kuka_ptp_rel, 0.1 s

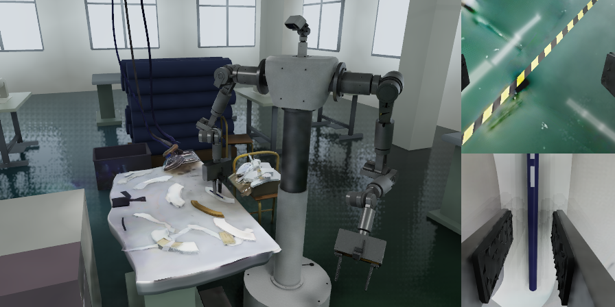R joints 89 -62 -105 -114 27 104 -45, 163 -374 27, 0 0 -100, 94 -35 0, 26. L joints -79 -88 105 -100 15 46 -21, 538 419 26, 71 -1 -70, 0 -100 1, 94. Torso joints 409. Base. Head -50 50. Camera 1618 549 877, -81 -47 -34, -50 87 0

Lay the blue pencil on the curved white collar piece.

R: GRIP(26.0)
